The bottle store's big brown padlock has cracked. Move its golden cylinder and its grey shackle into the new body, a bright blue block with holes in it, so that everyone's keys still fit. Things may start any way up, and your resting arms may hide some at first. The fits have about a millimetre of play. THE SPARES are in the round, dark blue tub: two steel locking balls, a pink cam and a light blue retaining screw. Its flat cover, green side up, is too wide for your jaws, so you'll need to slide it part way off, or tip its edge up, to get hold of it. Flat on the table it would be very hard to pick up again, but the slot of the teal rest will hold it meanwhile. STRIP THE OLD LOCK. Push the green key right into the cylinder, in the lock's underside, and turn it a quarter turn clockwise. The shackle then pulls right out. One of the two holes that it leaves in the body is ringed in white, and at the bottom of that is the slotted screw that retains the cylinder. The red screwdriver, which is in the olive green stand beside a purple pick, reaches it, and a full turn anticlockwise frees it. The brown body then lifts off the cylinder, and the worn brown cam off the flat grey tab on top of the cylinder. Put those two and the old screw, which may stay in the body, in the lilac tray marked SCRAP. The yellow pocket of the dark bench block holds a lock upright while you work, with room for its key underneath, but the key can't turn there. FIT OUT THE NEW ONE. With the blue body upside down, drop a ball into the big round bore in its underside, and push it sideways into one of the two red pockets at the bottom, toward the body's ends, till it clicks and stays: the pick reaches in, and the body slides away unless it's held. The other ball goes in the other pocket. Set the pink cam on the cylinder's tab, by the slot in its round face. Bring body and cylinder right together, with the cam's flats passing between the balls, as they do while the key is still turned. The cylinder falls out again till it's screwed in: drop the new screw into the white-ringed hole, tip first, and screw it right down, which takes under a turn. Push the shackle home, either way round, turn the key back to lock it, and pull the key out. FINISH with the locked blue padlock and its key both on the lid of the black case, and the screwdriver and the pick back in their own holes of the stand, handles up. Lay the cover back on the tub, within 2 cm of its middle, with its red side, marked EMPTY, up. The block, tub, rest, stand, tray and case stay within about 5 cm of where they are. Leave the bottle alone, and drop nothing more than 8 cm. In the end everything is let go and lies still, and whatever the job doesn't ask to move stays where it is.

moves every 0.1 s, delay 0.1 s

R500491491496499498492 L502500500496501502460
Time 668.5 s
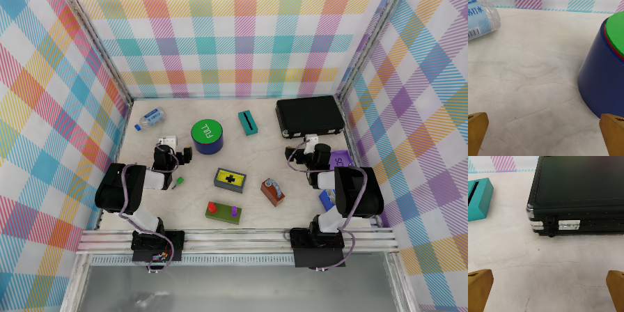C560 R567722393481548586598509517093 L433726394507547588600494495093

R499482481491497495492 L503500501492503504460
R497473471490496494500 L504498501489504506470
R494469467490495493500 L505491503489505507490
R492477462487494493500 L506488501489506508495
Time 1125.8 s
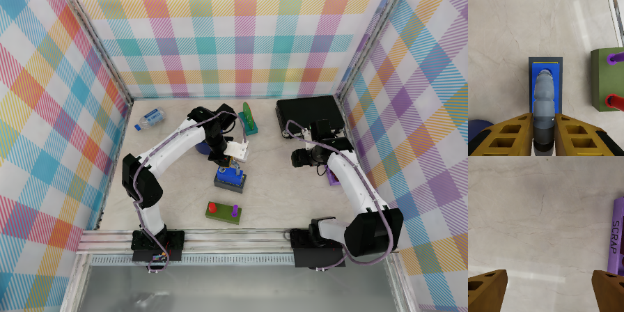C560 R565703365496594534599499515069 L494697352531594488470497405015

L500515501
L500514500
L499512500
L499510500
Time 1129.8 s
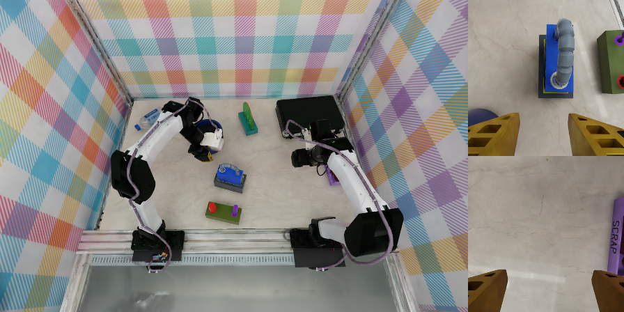C560 R565703365496594534599499515069 L476702361551584480471494404039

L504509491500503483500
L506512488500502484500
L505508491501501485500
L504499496503500487500
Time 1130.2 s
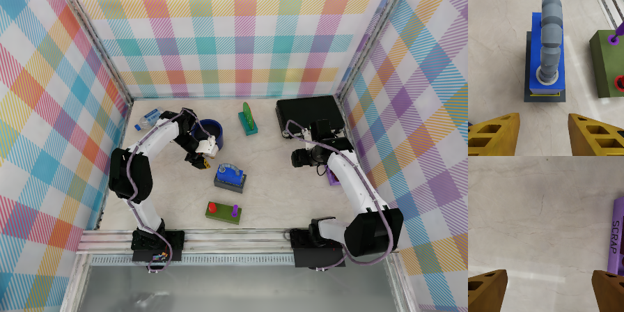C560 R565703365496594534599499515069 L476709358559577476470493405039

L508495498504501490500
L510494498504501492500
L511495496503501494500
L510496494502500495500
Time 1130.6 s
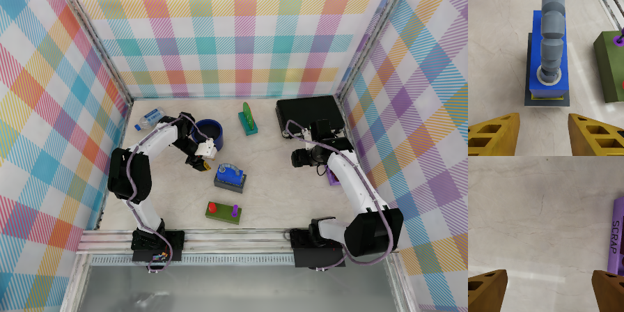C560 R565703365496594534599499515069 L476712359563574478470497405039

L511495493501500495500
L511495492500500495500
L511495493500500495500
L509494493500500496500
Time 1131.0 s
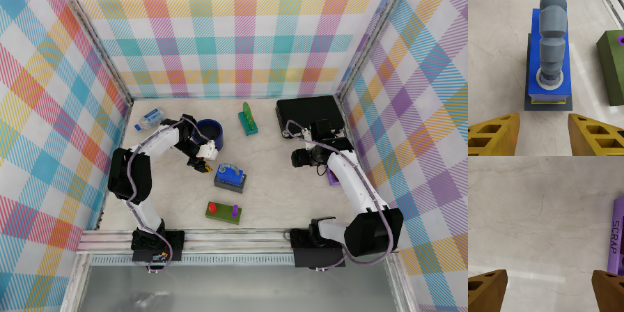C560 R565703365496594534599499515069 L478714358564574478470498405039

L508492493500500496500
L506490494500500496500
L505490494499500496500
L505490493499500497500
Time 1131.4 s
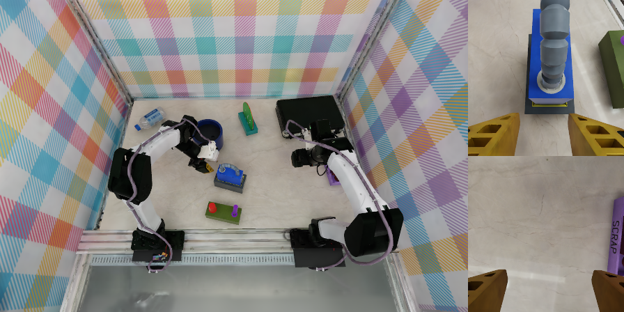C560 R565703365496594534599499515069 L479714358564574478469499405039

L505490493499500497500
L504491493
L503494495
L501498497
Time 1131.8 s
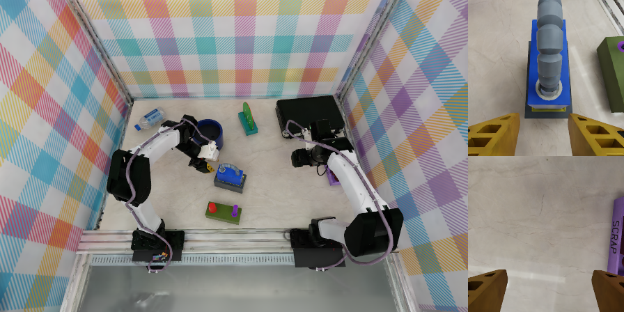C560 R565703365496594534599499515069 L480711357566572479469500405039

L500500498
L499501498
L499501498
L499501498
L499501498
L499501498
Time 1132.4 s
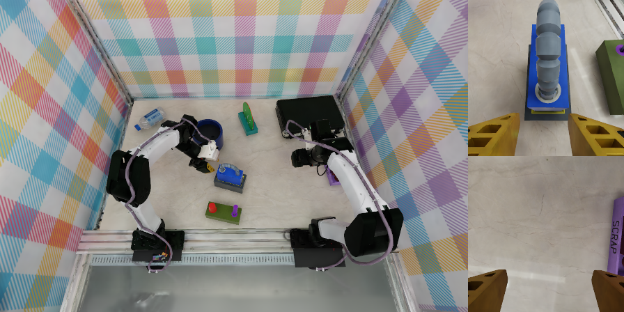C560 R565703365496594534599499515069 L480711357567571478470500405039

hold
hold
hold
hold
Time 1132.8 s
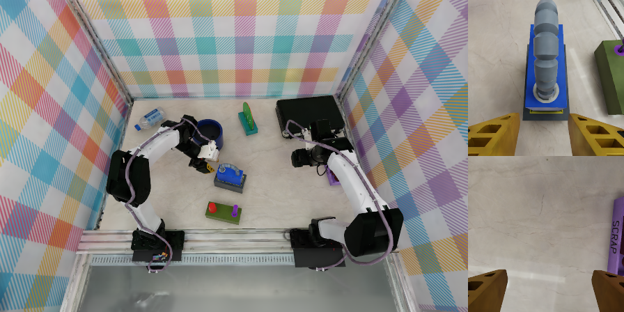C560 R565703365496594534599499515069 L480711357566571478470499405039

L500501500500500500540
L500501501500500500540
L500501501500500500527
L500500501500500500507
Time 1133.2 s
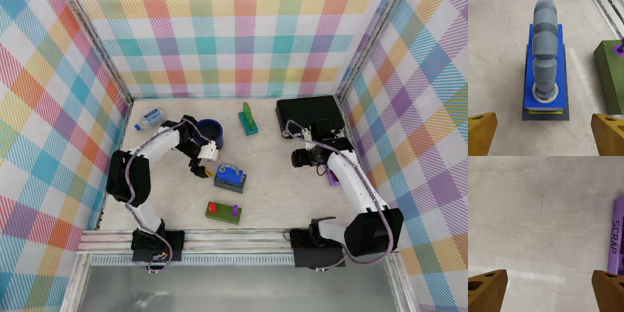C560 R565703365496594534599499515069 L480711357566571478470499405082

hold
hold
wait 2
L507508498
L513514496
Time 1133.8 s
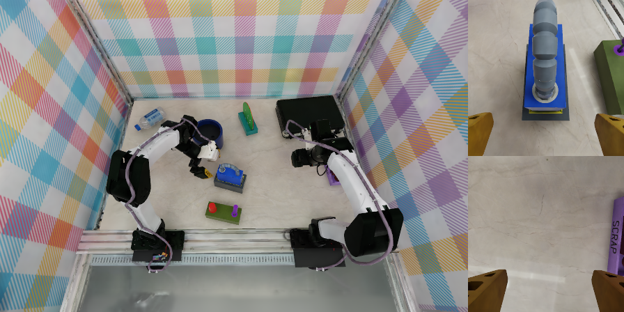C560 R565703365496594534599499515069 L480711356566571478470498405085

L517518495
L513513501
L511511506503498499500
L510510508503498499500
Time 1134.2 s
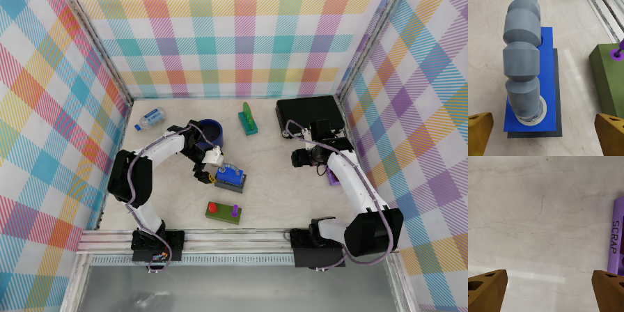C560 R565703365496594534599499515069 L484715353566571475468496405085

L510511506503499499500
L510511505
L509512505
L509513505
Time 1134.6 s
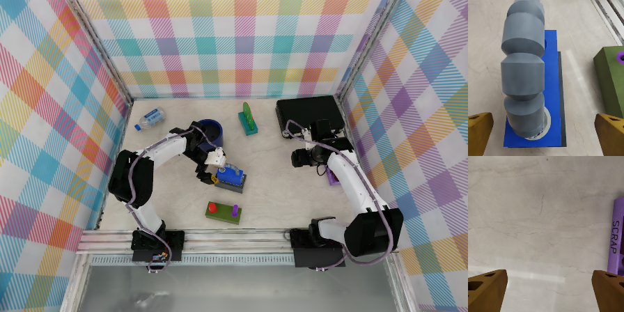C560 R565703365496594534599499515069 L486717352566571476468497405085

L509513506
L508512506
L505511507
L503510506
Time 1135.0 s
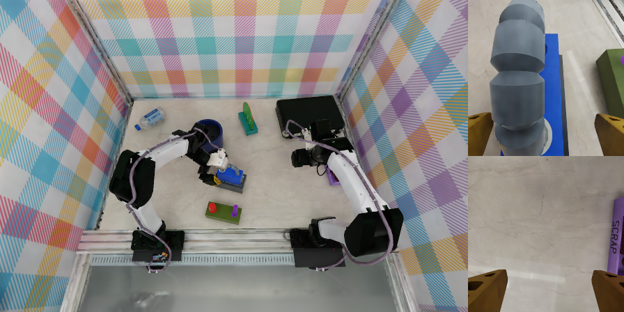C560 R565703365496594534599499515069 L488718352567571476468498405085

L502510506
L502510506
L502509506
L501507505
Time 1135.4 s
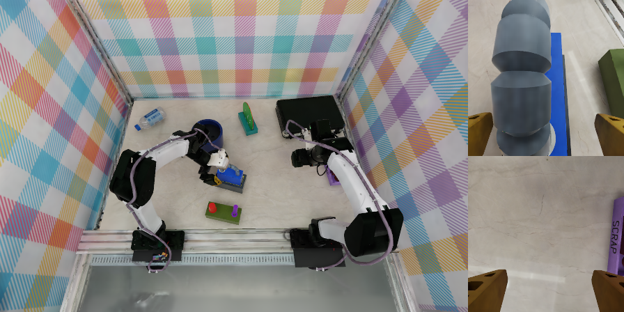C560 R565703365496594534599499515069 L489719353567571477469498405085

L500505503
L500502502
L500502501
hold
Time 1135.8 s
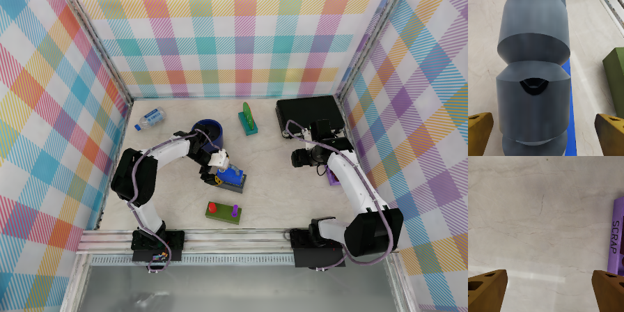C560 R565703365496594534599499515069 L489720353567571478469499405085

hold
hold
hold
hold
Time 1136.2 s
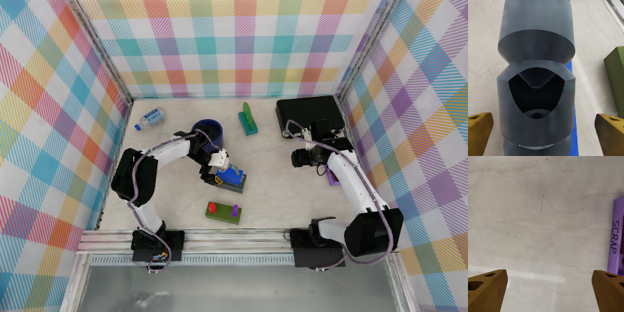C560 R565703365496594534599499515069 L489721354567571478469499405085

R500500500500500500488 L499500500499500500460
R500500500500500500488 L499500499499500500460
R500500500500500500494 L500500499499500500460
L500499500500500500460
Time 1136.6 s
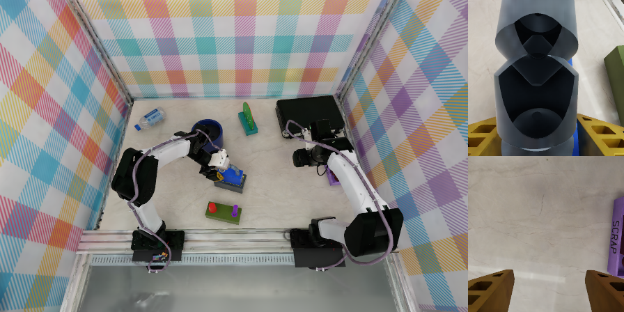C560 R565703365496594534599499515058 L489721354566571478469499405040

L499499500500500500461
L500499500500500500461
L500499500500500500461
R492499503502496504500 L500484499
R484499506505493507500 L500469499
R476498510507489510500 L500454500
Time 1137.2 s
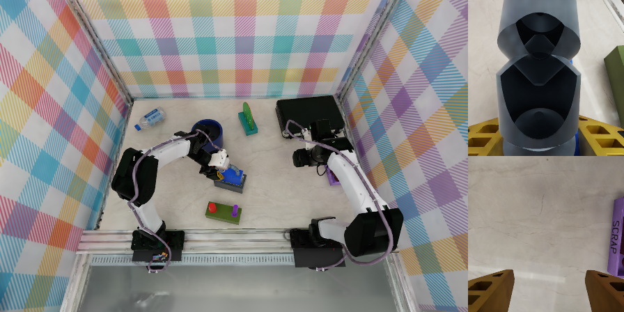C560 R564703365495594535599500516058 L489721354566572477469498405040

R470497512509486512500 L500441500500499498490
R470495511510486513500 L500438500500499497490
R469493510510485513500 L500434504499497493490
R468491509510484513500 L498430509499494490490
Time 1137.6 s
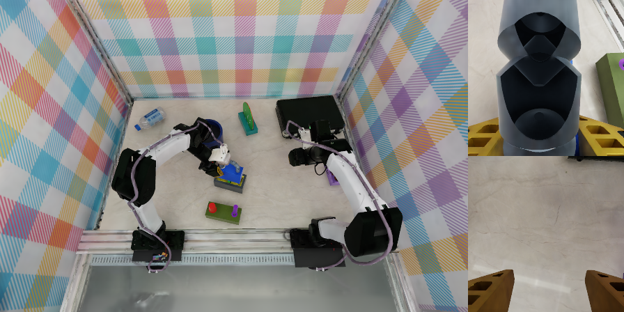C560 R558703367483591538596508525058 L489712354563574475469493405040

R467490510511484513500 L497426514498492488490
R473491507510487511500 L499436511499493487490
R471491506510486511500 L500436511499492484490
R469488506511484512500 L499436511498490481490
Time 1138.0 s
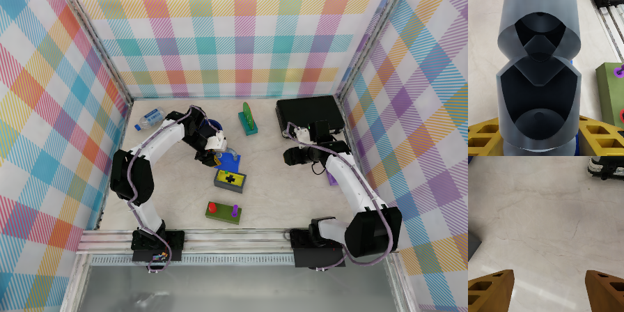C560 R552702369471586541592514536058 L486701360566572479478493403040

R468487507511484513500 L498434514498488479490
R464485506513481515500 L497429520501485475490
R460484506514479517500 L498426521503484473490
R457482505515477518500 L505425515506484469490
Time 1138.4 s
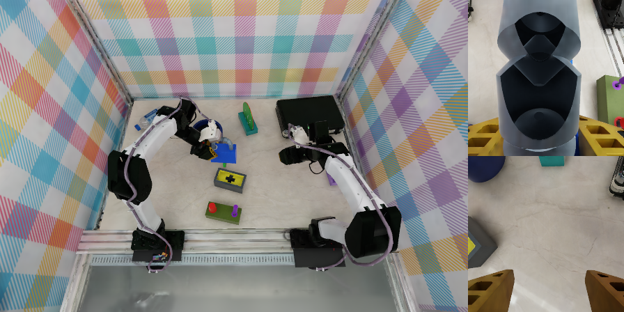C560 R545700370456579543585521548058 L482694366574566486494485401040

R456480504516476519500 L512424508510485466490
R457479503516475520500 L523433491509492466490
R458479502516475520500 L531440480509498468490
R459479500516475520500 L528445486510502474490
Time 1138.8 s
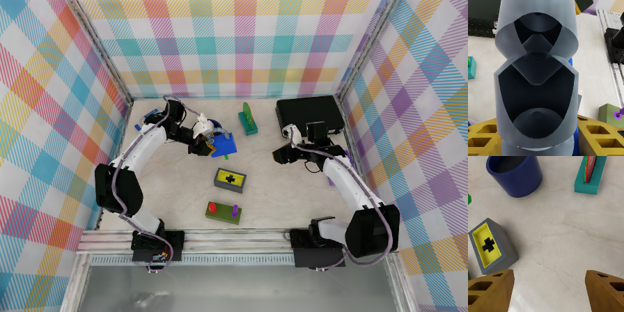C560 R536696371437565542571526566058 L484686366586551500510484402040

R461479499516475520500 L522448492512505479490
R463478497517475520500 L513448500514505482490
R465477496517475521500 L509452500514505484490
R468477493517475521500 L506455498514505486490
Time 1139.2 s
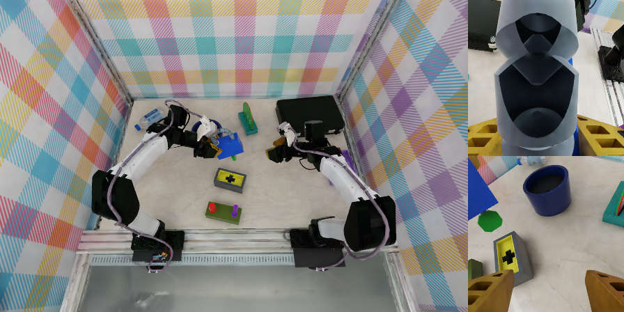C560 R527692372420549536553528580058 L488684365589545501510482402040

R470477492517475521500 L506456497514505486490
R472478490518475520500 L505460496513505488490
R474478488518474520500 L505468497511505490490
R476480486518474519500 L504480499507504493490
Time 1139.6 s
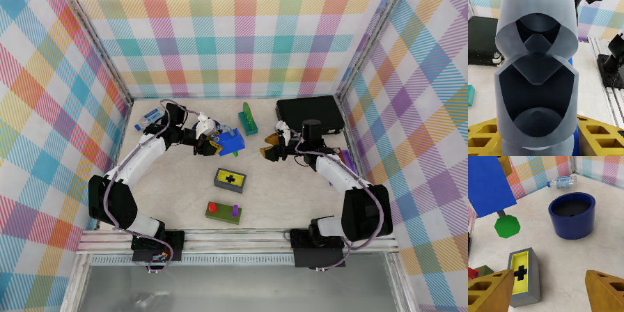C560 R521688371408530525532523592058 L489675364593538502506491401040

R479482485517474519500 L503491502503502496490
R479487482517474518500 L501496503
R480490480517474517500 L500499503
R481491481514479512500 L500500503
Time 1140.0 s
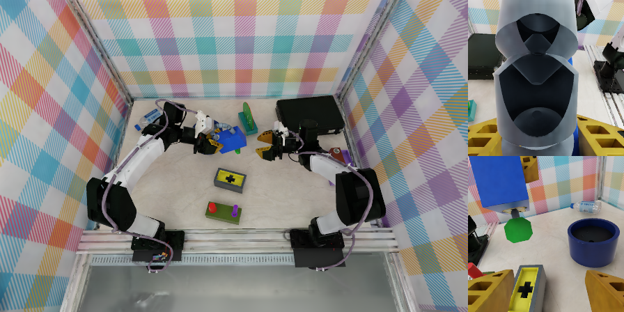C560 R516687370401512509510515598058 L490673363594534501503493400040

R483489483512485508500 L500501502
R486487485510489505500 L499501502
R488493487506492503500 L500501502
R489499491502494502500 L500501502
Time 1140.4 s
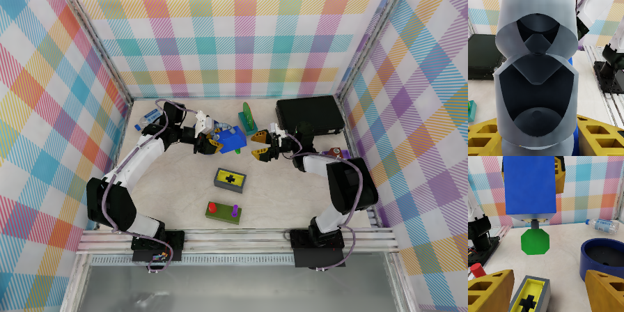C560 R512684367400505500500506600058 L490673363594534501503493400040

R488501492501495501500 L500501502
R488502493501495501500 L499501502
R491501495500496501500 L500501502
R494501497 L500501502
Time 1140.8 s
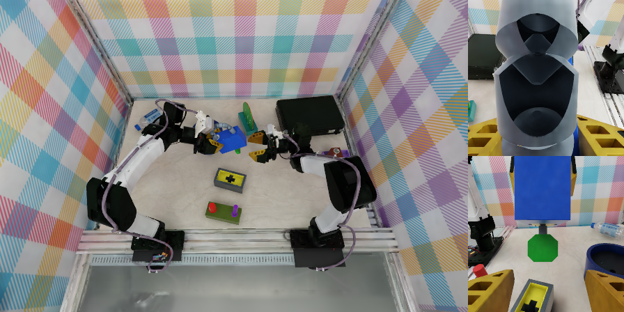C560 R509684365400504496496505600058 L490673363594534501503493400040

R496500498 L500501502
R497500498 L499501502
R497500498 L499502502
R497501498 L499503501
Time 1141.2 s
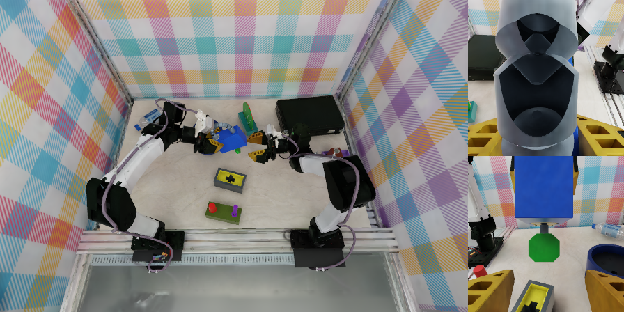C560 R509684365400504496496505600058 L490672364594533501503494400040

R497501498 L500503501
R498500498 L500503501
L500503501
L500503501
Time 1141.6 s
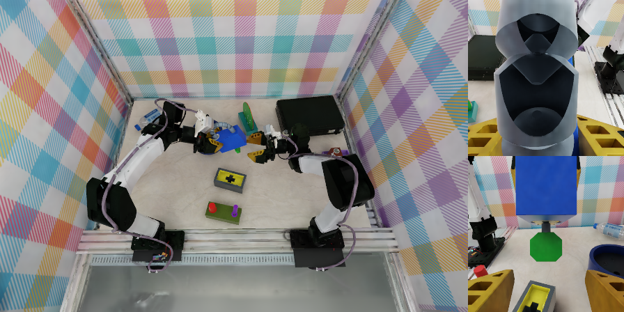C560 R508684365400504495495505600058 L490672364594533501503494400040

L500503500
L500502500
hold
hold
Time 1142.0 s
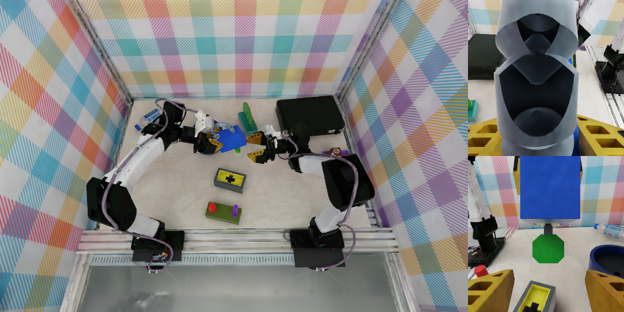C560 R508684365400503495495505600058 L490673364594534501504494400040

hold
R492498500501500500516
R486497499501500500516
R483496500501500500508
